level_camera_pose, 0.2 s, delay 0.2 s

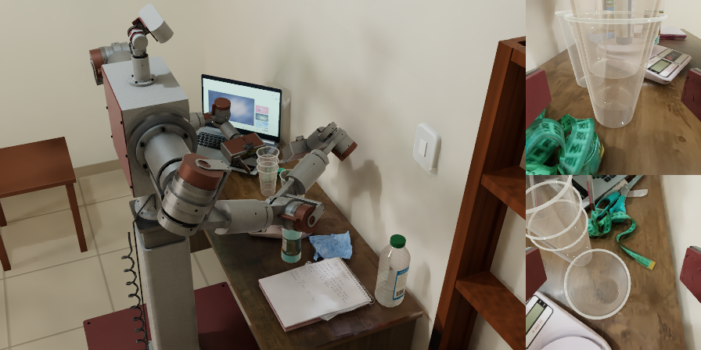R 119 1146 1782, -26 73 63, 92 0 38, 84. L -15 1254 1889, 52 17 -84, -85 0 -52, 84. Camera 1335, 0 56 83, 100 0 0
R530786696474573563592500538084 L496814722552517416415500448084

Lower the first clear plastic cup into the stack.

R525795696478577560593499536084 L496814722552518416415500448084
